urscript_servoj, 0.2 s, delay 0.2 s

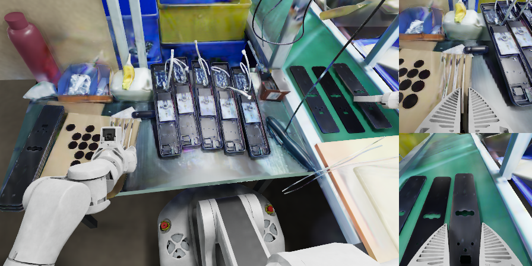R joints -80 -74 7 -79 64 -41 15, 560 -617 35, 67 -2 -74, -3 -100 0, 71. L joints 104 48 -24 -135 -73 57 26, 454 327 18, 66 -8 -75, -12 -99 1, 14. Camera 35 212 706, 54 -16 -82, -17 -98 7
servoj([-1.3888, -1.2885, 0.1219, -1.3840, 1.1191, -0.7162, 0.2553]) # right
rq_move(104) # right
servoj([1.8213, 0.8391, -0.4105, -2.3544, -1.2753, 1.0000, 0.4457]) # left
rq_move(225) # left

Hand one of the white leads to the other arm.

servoj([-1.3681, -1.2202, 0.1653, -1.3834, 1.0122, -0.7622, 0.2897]) # right
rq_move(189) # right
servoj([1.8015, 0.8493, -0.3875, -2.3333, -1.2556, 0.9865, 0.4353]) # left
rq_move(221) # left
